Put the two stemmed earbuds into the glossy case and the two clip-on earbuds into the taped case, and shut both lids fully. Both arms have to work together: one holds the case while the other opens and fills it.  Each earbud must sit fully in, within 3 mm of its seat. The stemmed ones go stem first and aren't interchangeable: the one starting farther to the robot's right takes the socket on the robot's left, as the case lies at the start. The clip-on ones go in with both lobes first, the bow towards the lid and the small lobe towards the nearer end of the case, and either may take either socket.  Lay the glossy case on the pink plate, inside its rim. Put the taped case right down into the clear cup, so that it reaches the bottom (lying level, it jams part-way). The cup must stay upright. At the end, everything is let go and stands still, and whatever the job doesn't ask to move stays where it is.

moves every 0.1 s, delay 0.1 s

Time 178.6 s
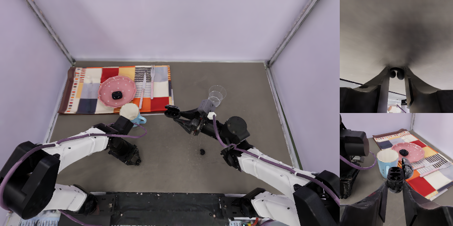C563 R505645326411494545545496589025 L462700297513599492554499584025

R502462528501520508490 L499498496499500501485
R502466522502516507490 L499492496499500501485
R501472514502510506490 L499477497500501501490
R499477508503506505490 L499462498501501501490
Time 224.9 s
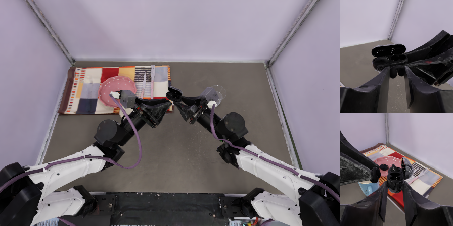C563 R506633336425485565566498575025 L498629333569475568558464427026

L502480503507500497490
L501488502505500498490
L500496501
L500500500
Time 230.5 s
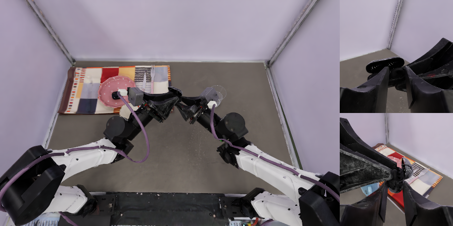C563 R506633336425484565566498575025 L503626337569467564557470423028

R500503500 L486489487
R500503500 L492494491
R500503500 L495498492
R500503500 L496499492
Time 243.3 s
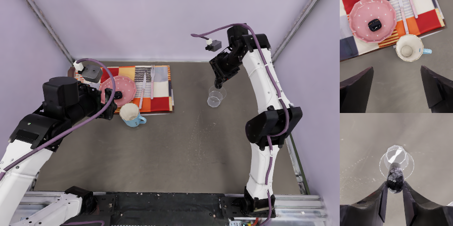C563 R553657374477592532579499561025 L443636335520560577597501474079

R500503499
hold
R499498502
R499498502
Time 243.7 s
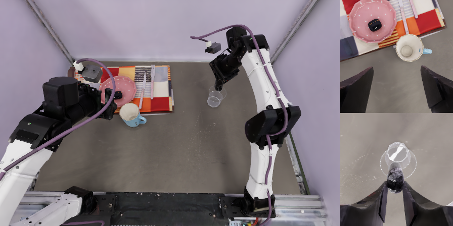C563 R554659373478593529579500561025 L443636335520560577597501474079

R499498502
R499498501
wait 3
R500501502
R501502504
R502503505
R503504507
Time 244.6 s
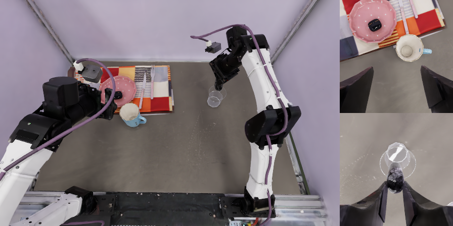C563 R554659373478593529579500561025 L443636335520560577597501474079

R503504504
R504503503
R504502500
R503501500
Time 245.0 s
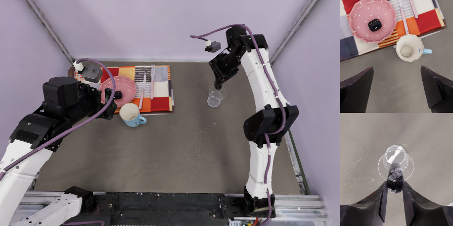C563 R554660375478593530579499561025 L443636335520560577597501474079

R503505500
R502510500
R502521500
R502531500
R501530502
R501519507506501501490
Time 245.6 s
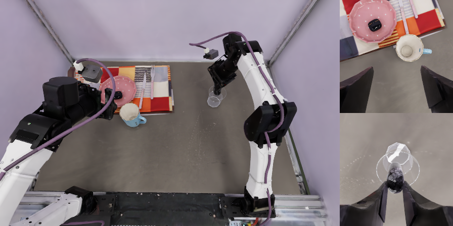C563 R554671373479595522579503561025 L443636335520560577597501474079

R500506511510501502490
R500501512511501502490
R500495509509501502490
R501495508508501502490
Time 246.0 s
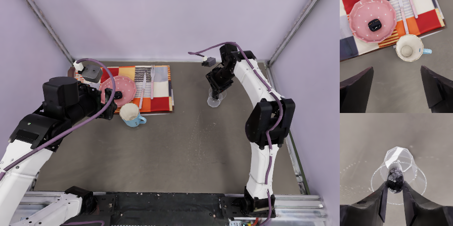C563 R554680373479595523579503561025 L443636335520560577597501474079

R501496507507501502490
R501498504506501501490
R501498502505501501490
R500495503505501501490
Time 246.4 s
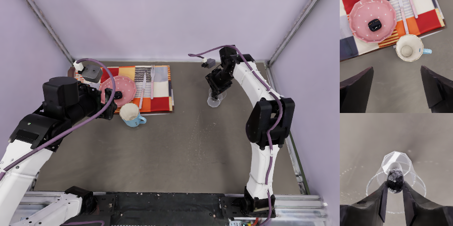C563 R554683374479594525579502561025 L443636335520560577597501474079

R500495503505501501490
R500494503505501501490
R501496501504501501490
R501496500504501501490
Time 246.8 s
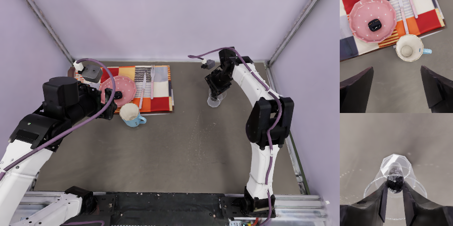C563 R554685375479594526579501561025 L443636335520560577597501474079

R501494501504500501490
R501491501504501501490
R501489501504501501490
R501489500504501501490
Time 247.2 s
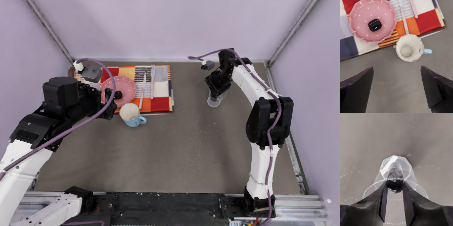C563 R554687375479594526579501561025 L443636335520560577597501474079

R501489500503501501490
R501489499503501501490
R501490500503500501490
R500491500
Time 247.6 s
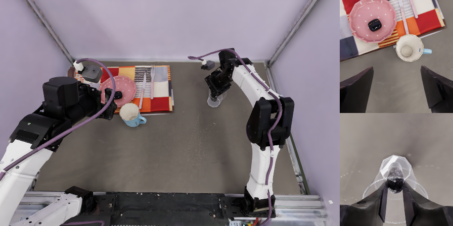C563 R554686375479594527580500561025 L443636335520560577597501474079

R500494501
R499498501
R499502500
R499504499
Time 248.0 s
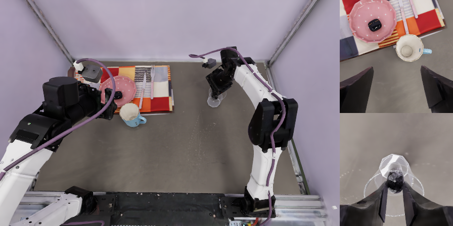C563 R555683375478593530580499560025 L443636335520560577597501474079

R499504499
R499503499
R499503499
R499503499
R499503499
R499503499
R499503499
R500503499
R500503499
R500503499
R500502500
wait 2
R500501500500500500514
R500501500500500500508
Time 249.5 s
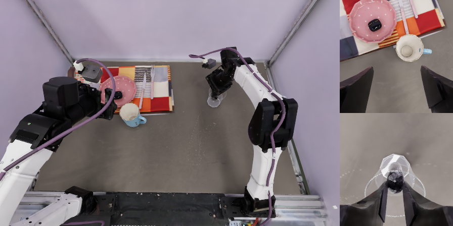C563 R554683375478593530580500561025 L443636335520560577597501474079

R500502500500500500507
hold
hold
hold
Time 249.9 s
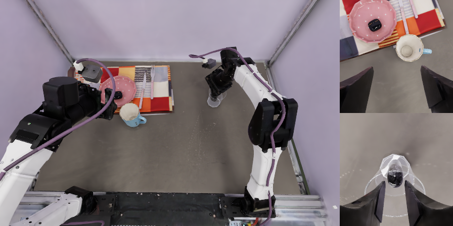C563 R554683375478593530580500561033 L443636335520560577597501474079

hold
hold
hold
hold
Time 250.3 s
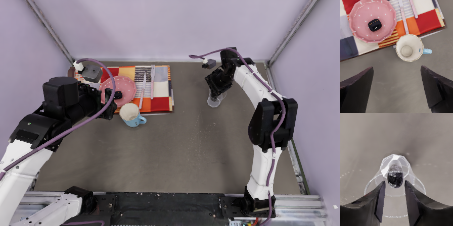C563 R554684375478593530580500561033 L443636335520560577597501474079

hold
R500497500
R500495500
R500489500
R500483500
R500475499
R500469500
R501466499
R501465497
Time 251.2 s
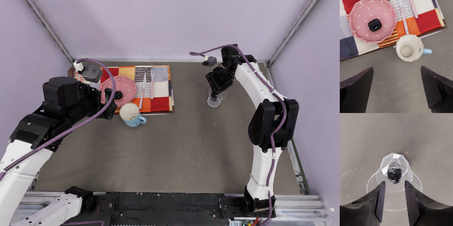C563 R554679376478592531580499561033 L443636335520560577597501474079

R501459494
R501454492
R502451484497500500500
R503452477495500499500
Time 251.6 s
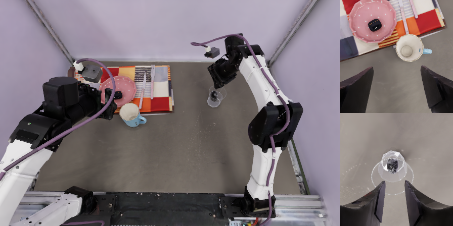C563 R554666377477591534580497560033 L443636335520560577597501474079

R504465472493500499500
R504472474493500499500
R503487479494500499500
R502493484495500499500
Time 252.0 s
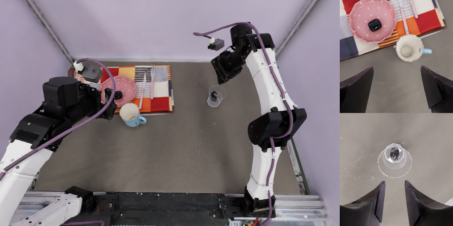C563 R555655374477591534580498560033 L443636335520560577597501474079

R501497490496500499500
R501496492
R501495494
R500495496
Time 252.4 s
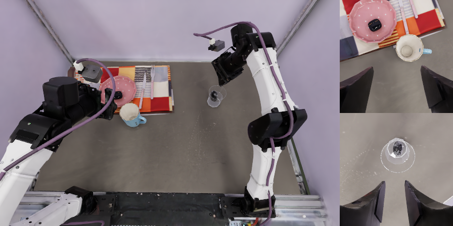C563 R555654371477593530580500561033 L443636335520560577597501474079

R500497497
R500500498
R500502498
hold
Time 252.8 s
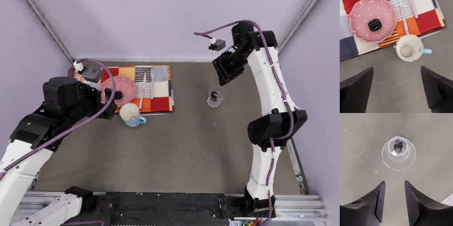C563 R555653370477593529580500561033 L443636335520560577597501474079

hold
hold
hold
hold
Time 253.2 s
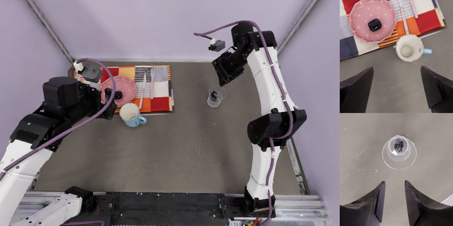C563 R555653369478593529580500561033 L443636335520560577597501474079

hold
hold
hold
hold
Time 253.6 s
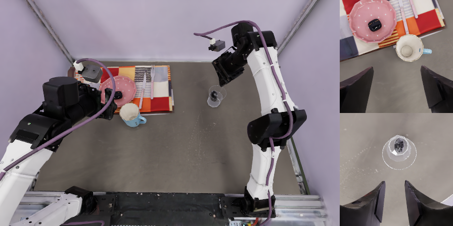C563 R555653369478593529580500561033 L443636335520560577597501474079

hold
hold
hold
hold
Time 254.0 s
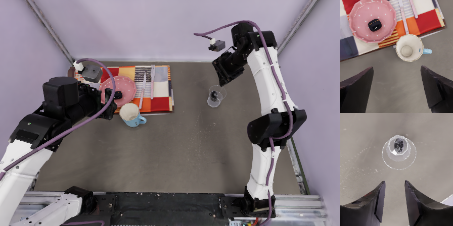C563 R556653369478593529580500561033 L443636335520560577597501474079

done
